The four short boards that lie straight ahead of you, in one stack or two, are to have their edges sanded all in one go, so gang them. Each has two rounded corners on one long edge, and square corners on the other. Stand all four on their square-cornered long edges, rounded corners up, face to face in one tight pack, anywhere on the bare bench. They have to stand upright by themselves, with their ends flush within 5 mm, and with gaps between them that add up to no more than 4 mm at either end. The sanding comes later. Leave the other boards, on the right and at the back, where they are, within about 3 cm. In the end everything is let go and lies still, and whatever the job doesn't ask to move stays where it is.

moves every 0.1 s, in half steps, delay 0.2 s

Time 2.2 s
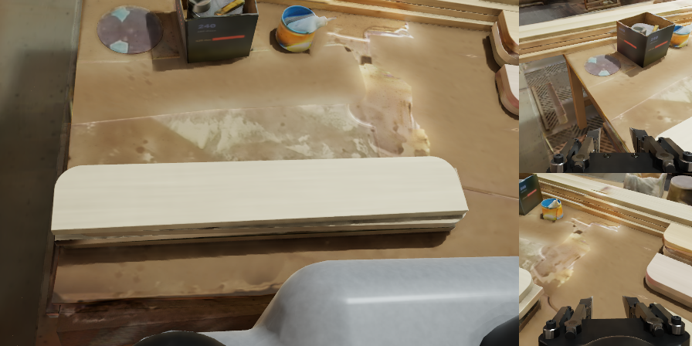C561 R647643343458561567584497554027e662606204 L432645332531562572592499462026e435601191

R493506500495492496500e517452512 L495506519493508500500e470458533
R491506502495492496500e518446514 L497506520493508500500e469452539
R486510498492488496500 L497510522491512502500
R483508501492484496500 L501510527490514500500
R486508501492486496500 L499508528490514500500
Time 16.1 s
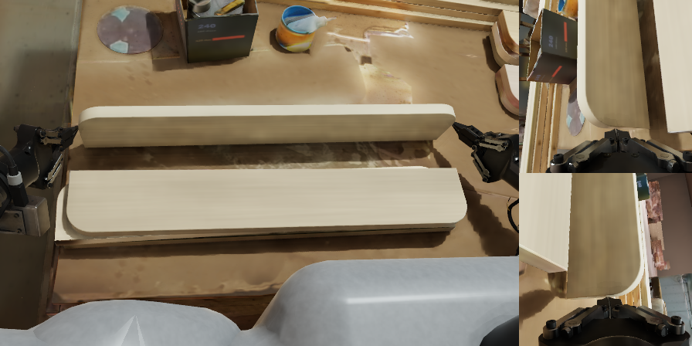C561 R605673375451530582496405532000e658645224 L452673357530551580505583445000e417557251

R477490493502494503500 L528488504504506495500
R477488493502494503500 L527488502504504495500
R476490491502494503500 L527488502504504495500
R476490491500494503500 L527488502504504495500
R476490491 L527488502502504496500
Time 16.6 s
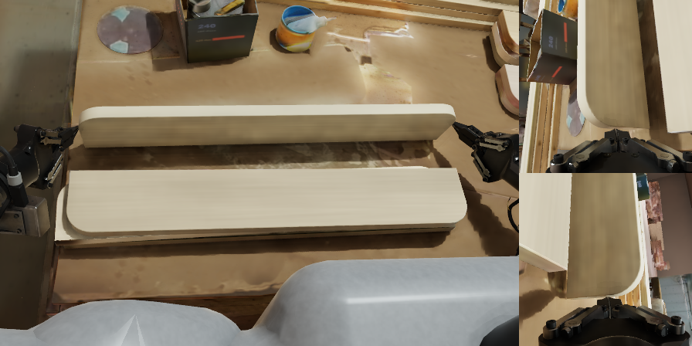C561 R605673375451530582496405532000e658645224 L452673357530551581505584445000e417557251

R477488493502494503500 L527488502502504496500
R477486493502496503500 L527488502504504495500
R477488493502496503500 L528488504504504495500
R477490493502494503500 L528488504504504495500
R477488493502494503500 L527488502502506496500
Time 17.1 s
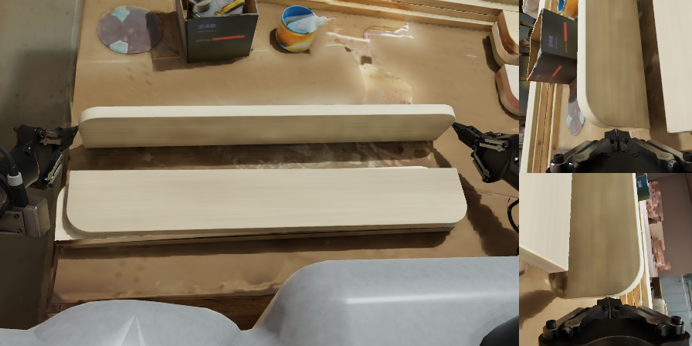C561 R605673375451530582497406533000e658645224 L452673357530551581505584445000e417557251

R477490493501494502500 L527488502502506496500
R477490493501494502500 L528488504504504495500
R477488493501494502500 L528488504504504495500
R477488493502494503500 L528486504504504495500
R477488493502494503500 L528486504504504495500
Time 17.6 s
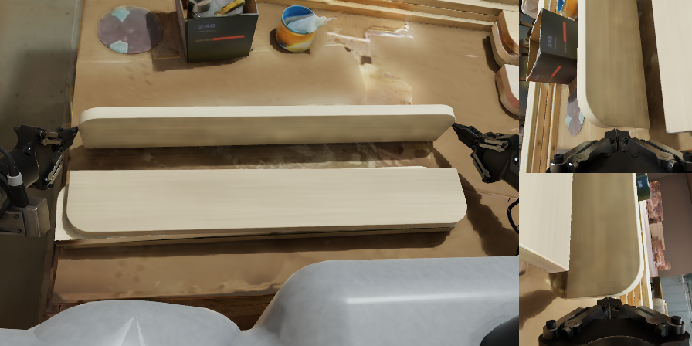C561 R605673375451530582496406533000e658645224 L452673356530551580504583445000e417557251

R477488493502494503500 L528486504504506495500
R477488493502494503500 L528486504504506495500
R477488493502494503500 L528486504504504495500
R476488491501494502500 L525488503504504495500
R476488491501494502500 L525488503504504495500
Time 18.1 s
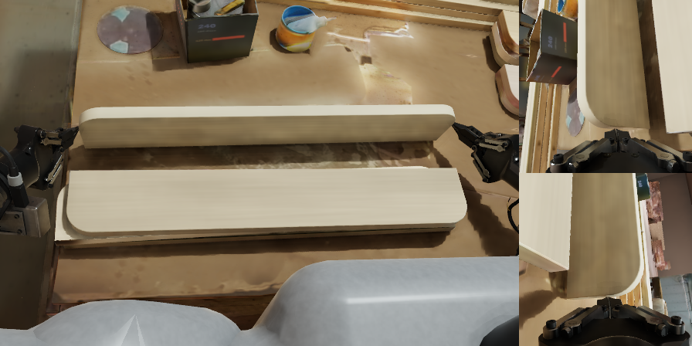C561 R605673375451530582496406533000e658645224 L452673356530551581504584445000e417557251

R477488493502494503500 L528488504504504495500
R477486493502494503500 L527488502504504495500
R477486493502494503500 L527488502504504495500
R477488493502494503500 L527488502502504496500
R477488493 L527488502502506496500
R476488488 L527490499504506495500
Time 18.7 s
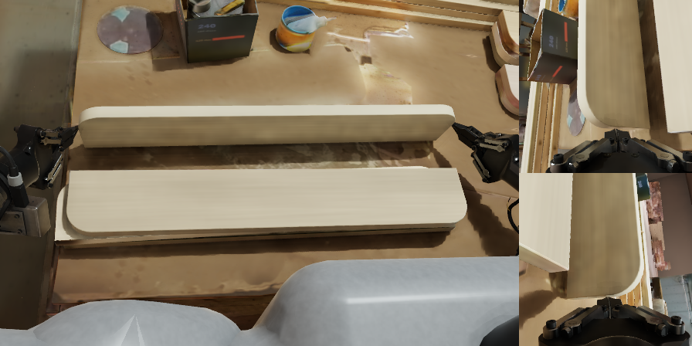C561 R605673375451530582496406533000e658645224 L452673357530551581505584445000e416557251

R476490485 L526490498504504495500
R476494485 L526496498502504493500
R477494490 L527498499501504494500
R476494491 L527498502502504496500
R476498491 L525496503504504495500
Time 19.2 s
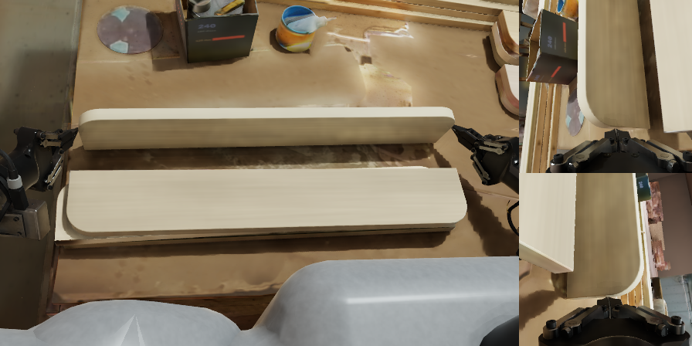C561 R605674374451530582496406533000e657645223 L452674356530551581505584445000e416557251

R478500491 L525496503504506495500
R478500491 L522496503504506495500
R480498493 L522494503504504495500
R479498496 L520494507504504495500
R482498499 L518494507
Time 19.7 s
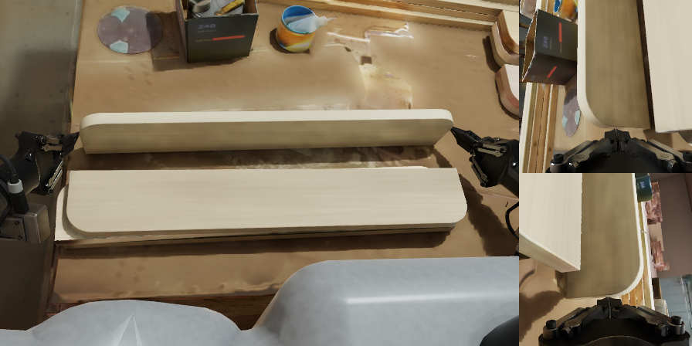C561 R606675374450529582497405532000e657645223 L452676355530551580504584445000e416559251

R484498499 L516496508
R486500501 L513496507
R486500498 L515496506
R486498495 L515494503
R485498494 L514494502
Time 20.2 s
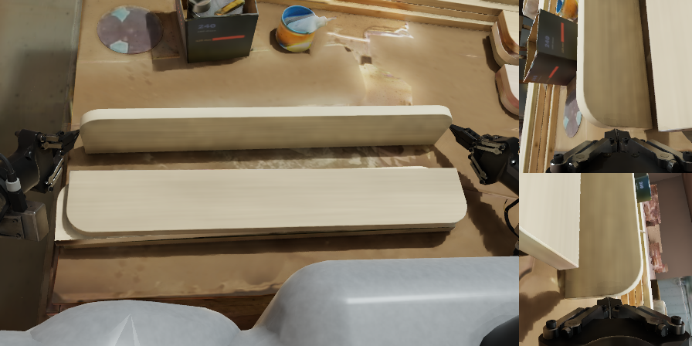C561 R605675375450529581497405532000e657646225 L452676357531550581505584446000e415561251

R485498494 L516494501
R485498494 L516494501
R485498494 L516494501
R485498494 L514496502
R485498494 L514496502
R485498494 L514494502
R485498494 L516496501
R485498494 L516496501
R485498494 L516496501
R485498494 L516496501
R489498496 L511496502
R492498496 L508496501
R496498498 L503496500
R502496499 L498496501
R511494502 L487494500
R521492501 L477492500
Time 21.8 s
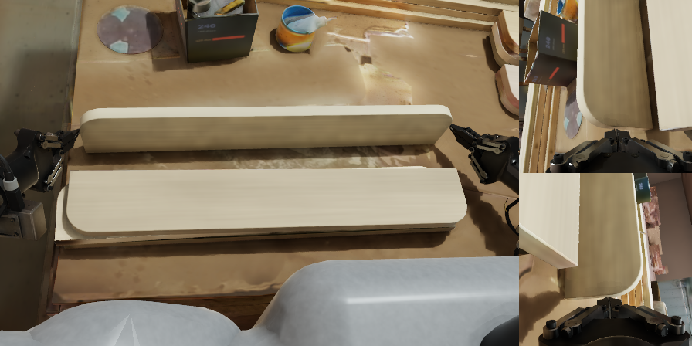C561 R605675375449529581497405532000e658646225 L452676357532550580505584446000e415561251

R520494490497500500500 L477492490
R510496477 L481492482
R501494469494500499500 L489494476501500502500
R501494474 L493494480
R502494476497498500500 L493496480503502500500
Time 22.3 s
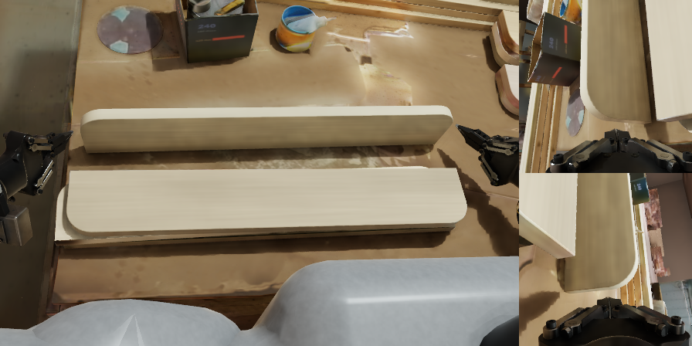C561 R608673373448530580497406533000e659643223 L450674354534549580506584446000e416558252

R502496473496498501500 L494492479
R503494470494500499500 L491496474
R501494469494500499500 L492494476500502500500
R500494470496498501500 L493494475
R500494470496498501500e506470478 L490494477503500500500
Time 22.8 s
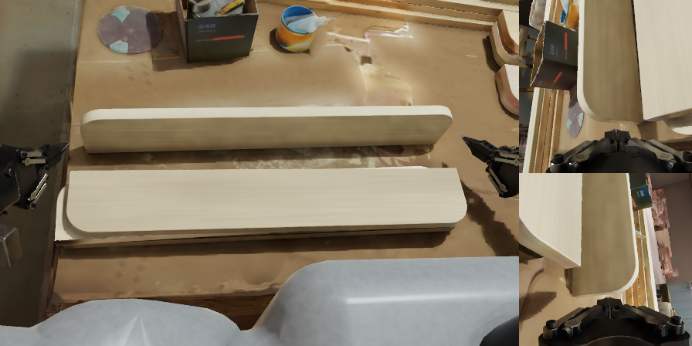C561 R609672366447533578497407537000e659639218 L450673348536548580505585447000e418554252

R501496469494498499500e506466478 L492494476
R501496469 L493496475503502500500
R500496470496498498500 L493496475
R501498469494500499500 L491498474
R501496469496500501500 L492498476501502502500
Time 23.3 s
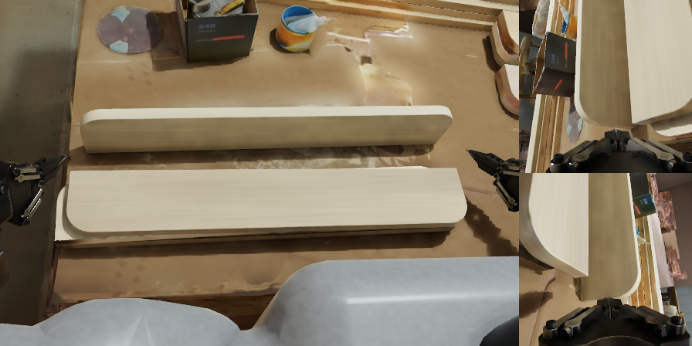C561 R609671359446536576496409541000e659632213 L450671342539546580505586449000e419551253

R500498470496498501500e504464479 L495496476
R499498473494498499500e508462484 L490496480503500500500
R500498480 L492498486
R499498483 L493500488e502496509
R500500480497500500500 L493500488501500502500e503496510
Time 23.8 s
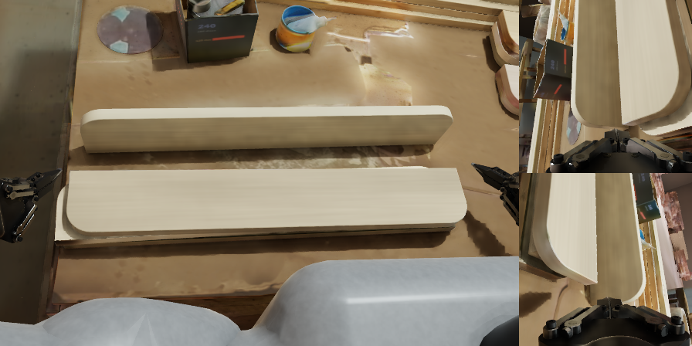C561 R610671352445539574496410544000e659626208 L449671336540545580504586450000e420550253

R500500480e504470489 L495502484500502500500
R499500483497498500500e510468493 L493502485
R499502483 L490502487
R499500486497500500500 L490502487
R499500486 L492500489501500502500
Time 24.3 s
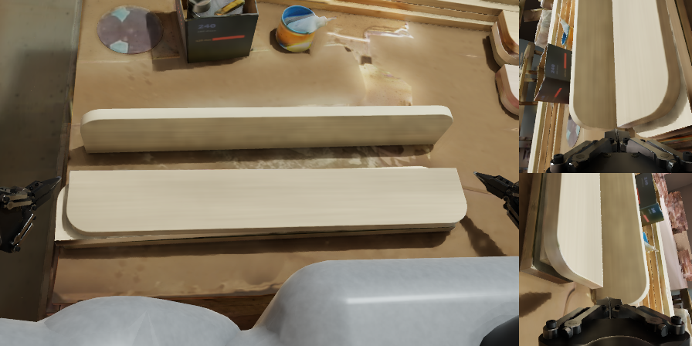C561 R610671348444540573496411546000e659621205 L450670333542544580505587450000e421549254

R500500487497500500500e506476495 L493502490
R500500487e510472497 L493502490
R499500488 L493502490
R499500488497500500500 L493502490501500502500
R500498490 L494500492
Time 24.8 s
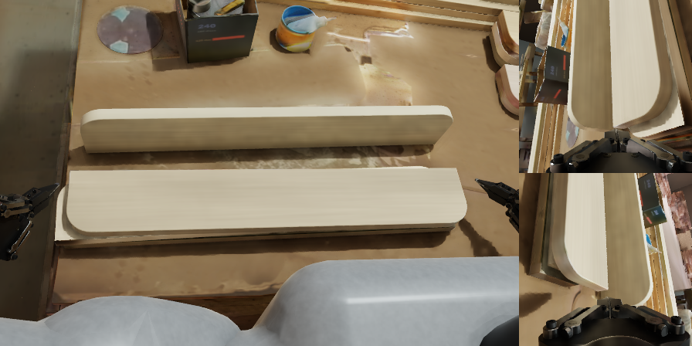C561 R610671345444541572496412548000e659617204 L450670330542543580505587450000e421549254

R500500490 L491502492
R499500488498498501500e507476500 L493502490
R499500488e511470502 L493502490501502502500
R500502487 L494500492
R502502489496500498500 L491502492
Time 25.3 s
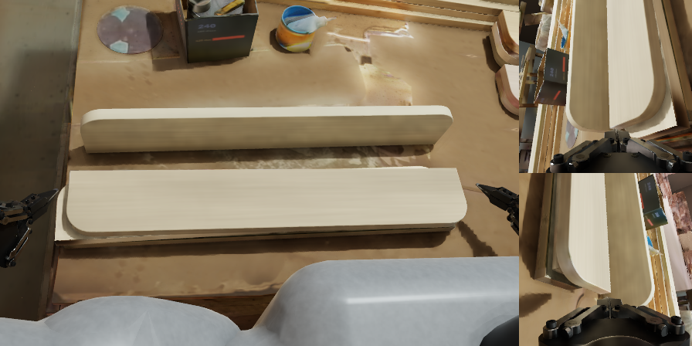C561 R609670342443542571497413549000e659614203 L450670328543543580504587451000e421549254

R502500493 L492502493
L493502498
L493500500
L493500500
L493500500
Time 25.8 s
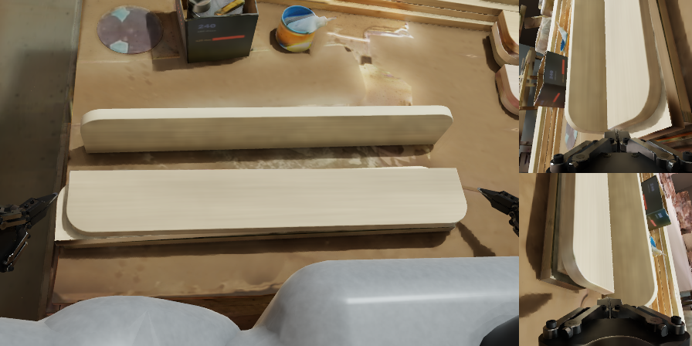C561 R610671341444543570496414550000e660611202 L450670327543543579504587451000e421549254

L493500500
L493500500
L496500501
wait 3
R498512501506500501500 L499512498503500500500
R498522501508500501500 L499524498507500500500
R501522502 L500524497507498500500
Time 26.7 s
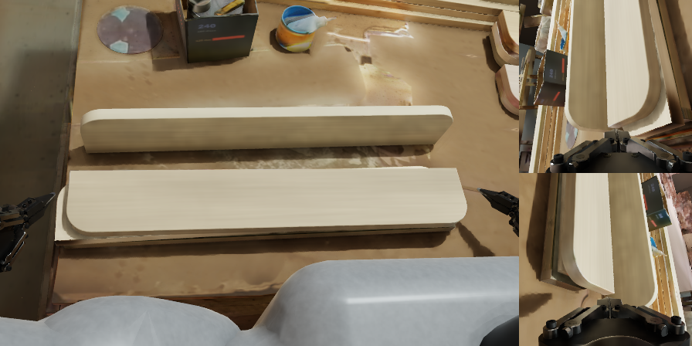C561 R610671341443543570496413549000e660611202 L449671327543543580503587452000e420550254

R498522501506500501500e509500508 L504522499506498501500
R493524500508500501500e509500508 L512524499507500500500
R495522496 L510518500
R490510497503500500500 L512510499504500499500
R486502501 L517502502
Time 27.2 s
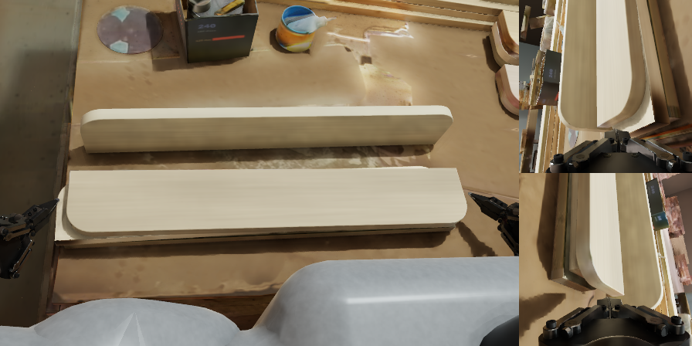C561 R608676341443538573496410544000e660613203 L450676327542538583503590457000e416558253

R478500497e506492505 L524500499
R475494497e509486506 L527498499
R476496491 L526498498
R476494491 L526496498
R474482492 L526486498
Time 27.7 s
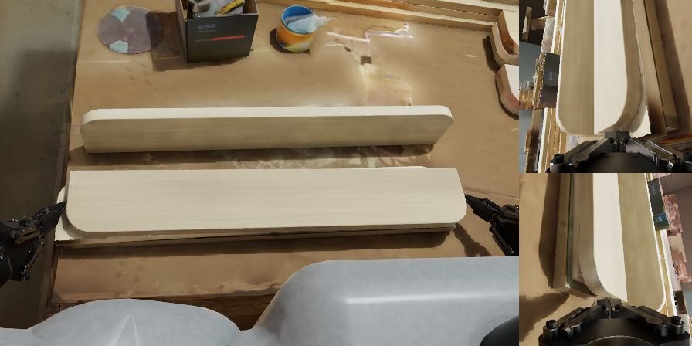C561 R606676341444538574496410543000e660612203 L452677327541536584502591459000e415560252

R474474492502496503500 L524478499
R475468497495494504500 L524472502494504495500
R477466500488494504500e527468519 L526472505487504493500
R476464505480494500500e538462534 L527468512481502492500
R476470505474494499500 L528470517476502491500
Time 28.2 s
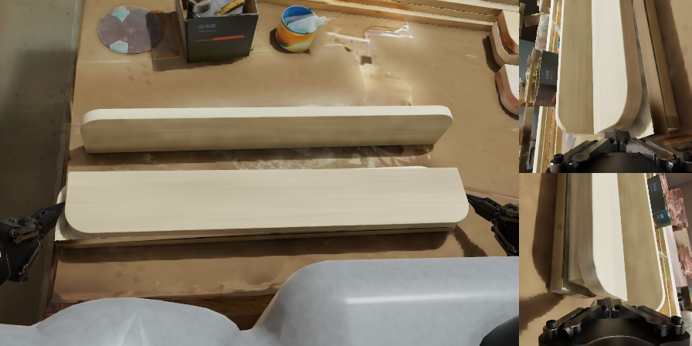C561 R606674341446541573496412547000e661610203 L452675326540541582502589454000e418554254

R476466511472494499500 L529468521471504492500e554422534
R478470514467494500500 L530468523470504493500e561422544
R479474519469492499500 L531478521467504493500
R480480523469492499500 L534484522466504491500
R484486525469494499500 L537486525466506491500
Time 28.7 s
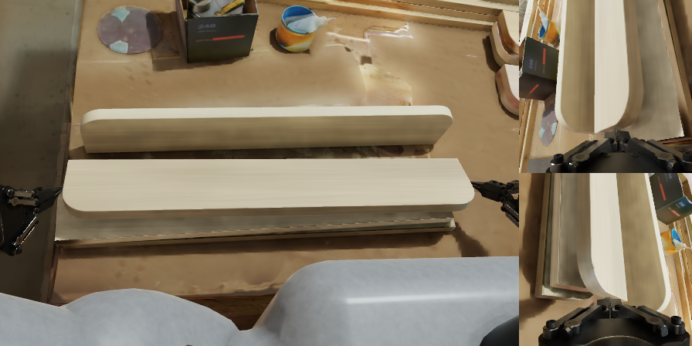C561 R605670344447561558495429570000e672603216 L451670330540560569506574432000e430537261

R483486528470494500500 L535488526466506491500
R482488516482496503500 L533492517481508492500e522486519
R483490518484496502500 L535496516481508492500e509496508
R482498516473494501500 L533498523474502489500
R483492521481494502500 L533490527484506492500
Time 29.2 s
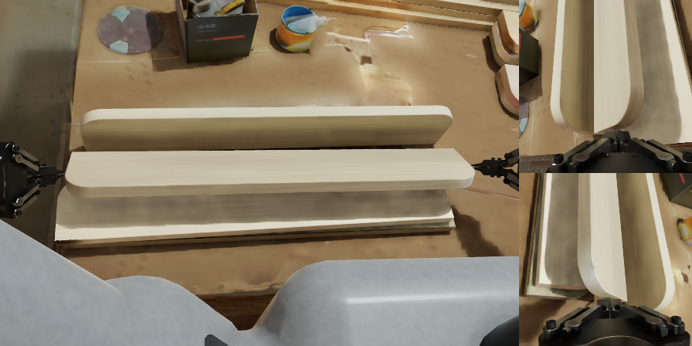C561 R606669349448575540493449586000e682600238 L452670334541576550508551415000e442527273

R486494518481496502500 L536498518481508492500e506502518
R485496517474496502500 L536498518474504489500e501506517
R483492521481496502500 L533492527483504491500
R485492517481496502500 L534494525483506491500
R485494514478496501500 L535498519479506489500e488514514
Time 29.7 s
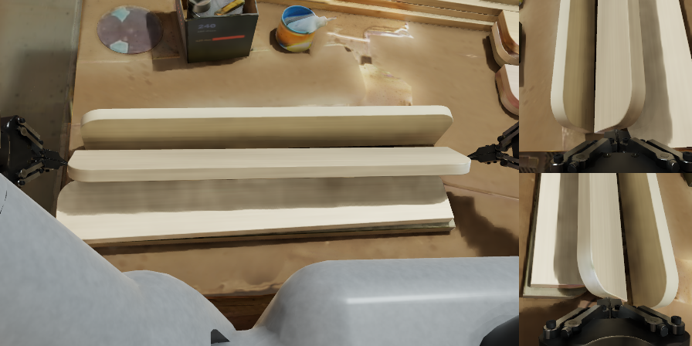C561 R606670354449583523492469595000e685595258 L452670339542584534511532406000e446527280

R485492519480496500500 L533496523480506490500e473520498
R484490512487498503500 L533490523491504492500
R483490511485498504500 L531490524491504492500
R482492509482496503500 L532496516483504491500e470524500
R481494512481496502500 L530496520483504491500e458532492
